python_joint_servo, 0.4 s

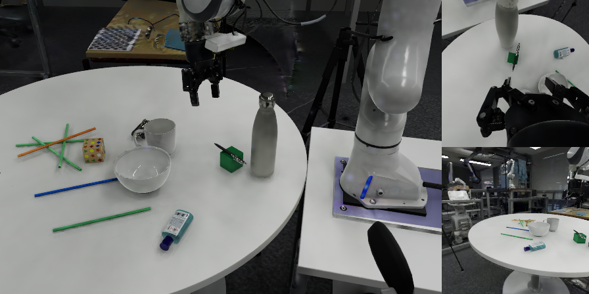R joints 0 -1 -9 -132 14 118 3, 452 -31 202, -18 23 -96, 37 92 15, 88. Camera 176 972 775, 19 -80 -57, -97 -23 0
arm.servo_j([-0.009, -0.026, -0.160, -2.306, 0.244, 2.058, 0.060])
arm.gripper.move(0.088)

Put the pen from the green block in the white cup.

arm.servo_j([-0.032, 0.187, -0.180, -2.184, 0.253, 1.986, 0.139])
